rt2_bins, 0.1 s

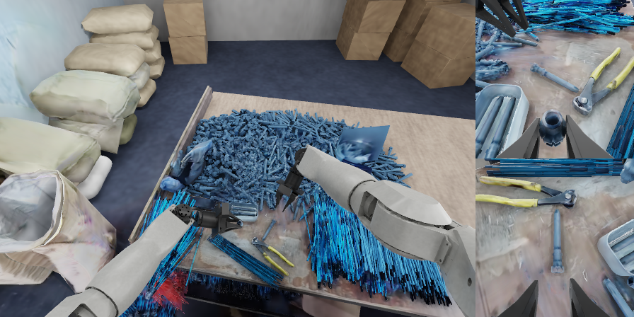R 608 -100 85, -54 39 -74, 57 82 1, 27. L 544 61 78, 6 -91 -42, -100 -3 -6, 22. Base. Camera 156 63 873, 66 0 -75, 0 -100 0

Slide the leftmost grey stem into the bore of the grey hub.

0 127 128 126 127 128 129 176 126 127 126 128 129 129 255 128 128 128
